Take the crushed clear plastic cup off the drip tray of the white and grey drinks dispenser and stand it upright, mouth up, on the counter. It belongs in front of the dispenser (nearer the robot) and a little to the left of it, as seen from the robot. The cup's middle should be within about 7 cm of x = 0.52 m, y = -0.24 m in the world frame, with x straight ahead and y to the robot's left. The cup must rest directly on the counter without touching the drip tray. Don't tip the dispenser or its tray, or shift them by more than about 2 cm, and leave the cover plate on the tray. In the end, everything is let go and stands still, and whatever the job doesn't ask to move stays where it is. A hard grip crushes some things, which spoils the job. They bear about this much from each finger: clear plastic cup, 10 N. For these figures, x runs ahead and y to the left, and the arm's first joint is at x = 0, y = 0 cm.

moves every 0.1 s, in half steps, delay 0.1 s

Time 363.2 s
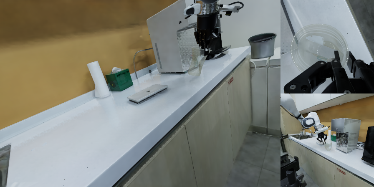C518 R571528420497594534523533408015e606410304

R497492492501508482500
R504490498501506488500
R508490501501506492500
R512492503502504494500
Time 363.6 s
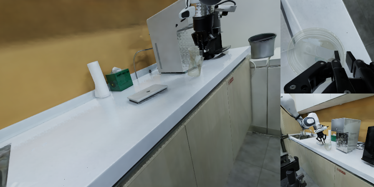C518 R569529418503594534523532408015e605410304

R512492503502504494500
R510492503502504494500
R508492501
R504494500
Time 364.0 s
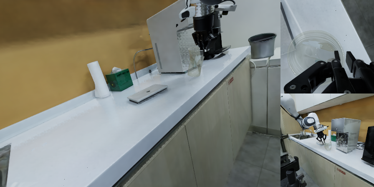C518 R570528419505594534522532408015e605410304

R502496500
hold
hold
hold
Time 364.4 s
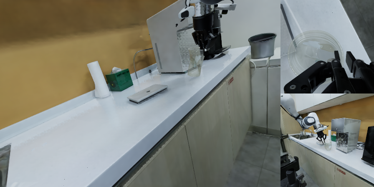C518 R570528419507594534522532408015e605410304

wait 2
R496500502
R490498505
R485498509500500500507
R481498511500500500507
R477500514500500500512
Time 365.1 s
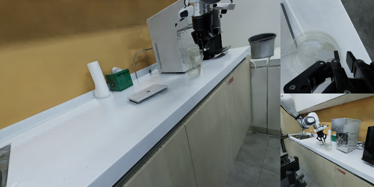C518 R569527419507594535522532408019e605410304

R477502516498500500506
R477506516498500502511
R475510516498500502506
R479514516496498502509
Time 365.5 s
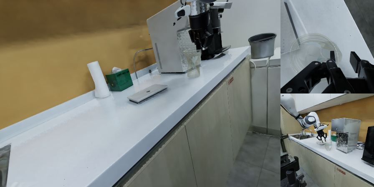C518 R567525420508593535522533408032e604410304

R479514514
R483496509
R482478503
R483448493
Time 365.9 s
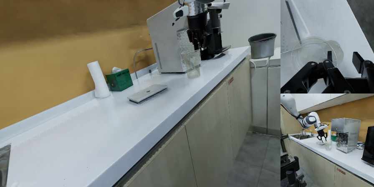C518 R566525421508593535522533408038e604410305

R485424481
R491408461
R498402444
R503412434
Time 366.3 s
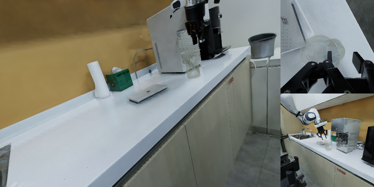C518 R565515420509593535521532408038e604409299

R509424431498496504500
R508456445498496504500
R503482464498494506500
R498500478496494506500
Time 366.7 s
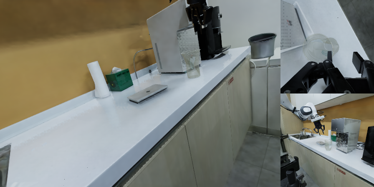C518 R567503413510593536521533408038e604409286

R495510486494494506500
R493512490494494506500
R491510491495494508500
R492508495496494506500
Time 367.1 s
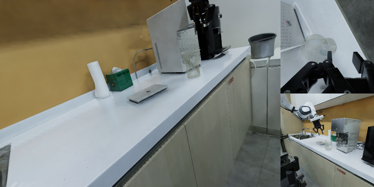C518 R567503411509593535521532408038e604409283

R492504499
R494502500
R494500502
R496500502
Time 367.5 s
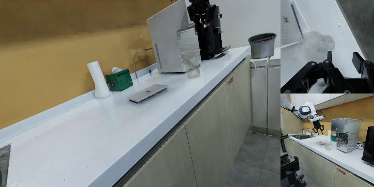C518 R567503410507594533522531408038e605409283

hold
hold
hold
hold
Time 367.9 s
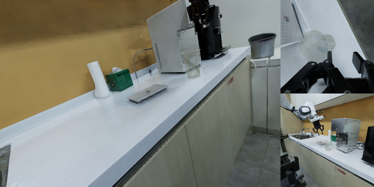C518 R566503410506594534523532408038e605409283

hold
hold
hold
hold
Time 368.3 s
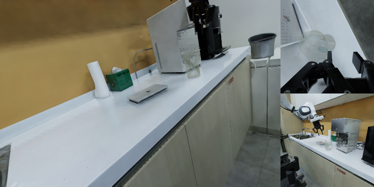C518 R566503411506594534523532408038e605409283

hold
hold
hold
hold
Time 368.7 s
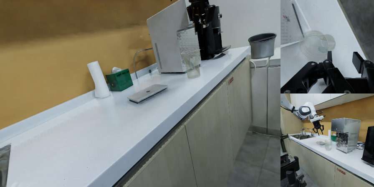C518 R566503411506594534523532408038e605409283

hold
hold
hold
hold
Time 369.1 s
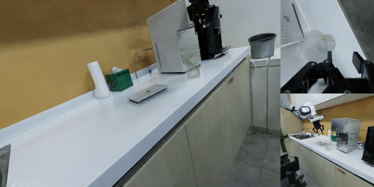C518 R566503411506594534523532408038e605409283

done
